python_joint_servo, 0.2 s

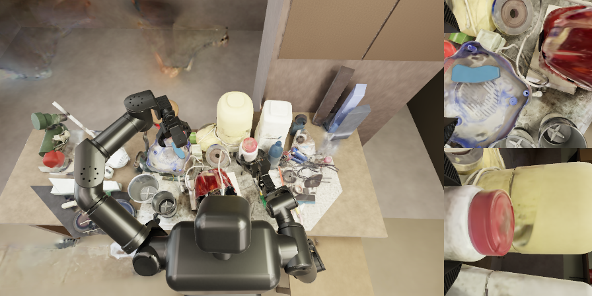R joints 9 -21 10 -131 -21 33 -5, 506 -144 122, 94 31 -18, 31 -95 -1, 86. L joints 42 139 52 -89 28 -27 -84, 460 200 301, 0 1 -100, -45 89 0, 94. Camera -88 2 1229, 49 0 -87, -1 -100 0
right.servo_j([0.154, -0.375, 0.178, -2.291, -0.368, 0.572, -0.081])
right.gripper.move(0.086)
left.servo_j([0.732, 2.433, 0.900, -1.547, 0.491, -0.479, -1.468])
left.gripper.move(0.094)

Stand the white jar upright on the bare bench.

right.servo_j([0.158, -0.381, 0.159, -2.343, -0.386, 0.615, -0.091])
right.gripper.move(0.070)
